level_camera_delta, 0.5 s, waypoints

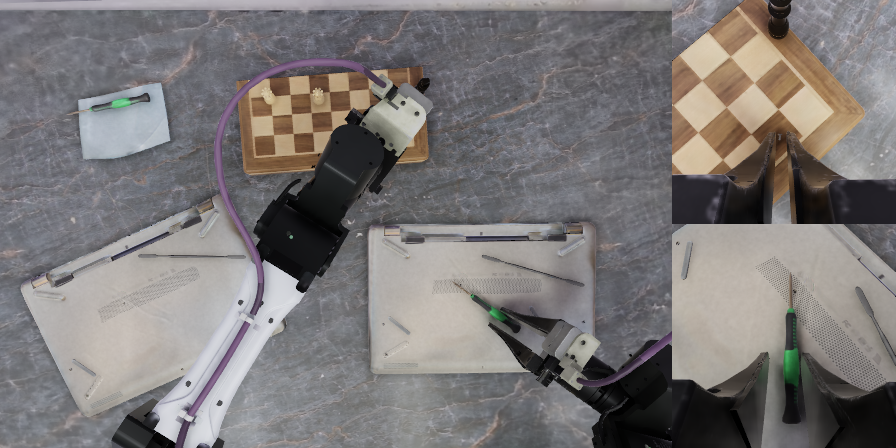R 247 687 -166, -74 41 52, 60 6 80, 26. L 68 665 100, 51 60 61, 79 -5 -61, 8. Camera 739, 0 100 -3, 100 0 0

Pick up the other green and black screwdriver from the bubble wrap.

R499478513509497501499 L359476512460421468499
